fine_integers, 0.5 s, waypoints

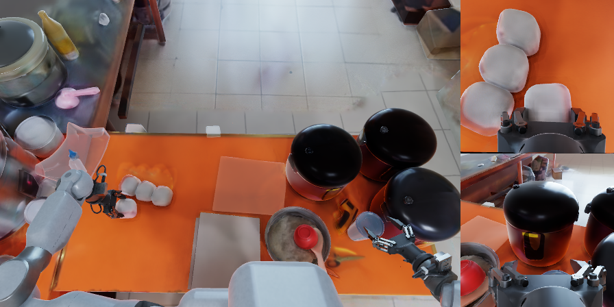R 300 -448 253, 76 31 -57, 38 -92 1, 89. L 402 474 37, 1 -29 -96, -100 -4 0, 67. Camera 66 32 1225, 45 1 -89, 1 -100 0
29971,-44753,25261,-25849,-5180,-13602,8940,40155,47388,3654,21036,-20261,3119,6724

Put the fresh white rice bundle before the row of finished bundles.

29971,-44753,25261,-25849,-5180,-13602,8940,40281,47210,3191,21110,-20191,3147,5468
